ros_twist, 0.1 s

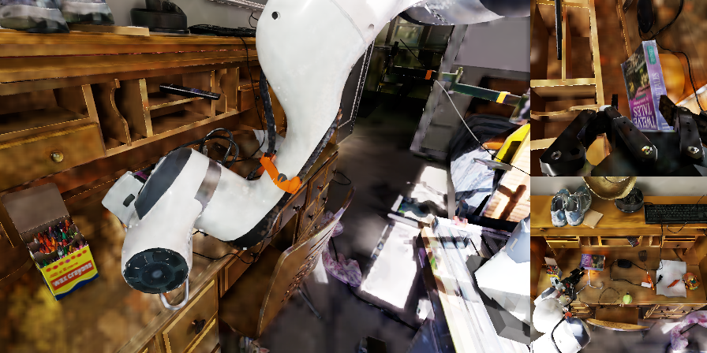R 741 33 123, 60 -77 -20, -12 16 -98, 52. Camera 369 458 445, 25 -84 -48, -94 -32 7

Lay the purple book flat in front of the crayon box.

twist: {linear: {x: 0.013, y: 0.084, z: -0.035}, angular: {x: 0.01, y: 0.05, z: 0.08}}
gripper: {position: 0.052}
